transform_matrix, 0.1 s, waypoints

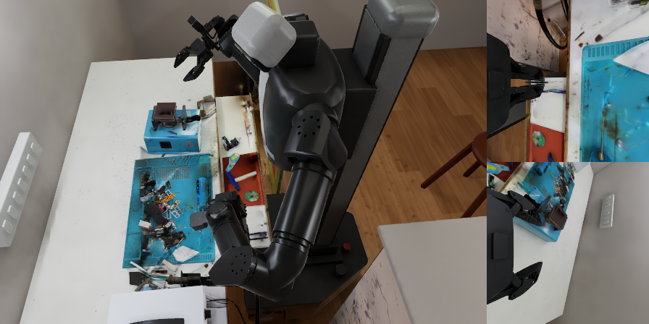R 374 -442 205, 76 32 -57, 39 -92 0, 92. L 157 189 -7, -26 0 -97, 0 -100 0, 6. Camera 221 716 1107, -6 -61 -79, -100 9 0
right matrix: 0.525 0.388 0.758 0.374 0.224 -0.922 0.316 -0.442 0.821 0.004 -0.571 0.205; gripper: 0.092
left matrix: 0.965 0.004 -0.261 0.157 0.004 -1.000 0.001 0.189 -0.261 -0.002 -0.965 -0.007; gripper: 0.006

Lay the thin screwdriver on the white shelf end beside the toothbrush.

left matrix: 0.966 -0.002 -0.257 0.159 -0.002 -1.000 0.001 0.192 -0.257 -0.001 -0.966 -0.022; gripper: 0.000
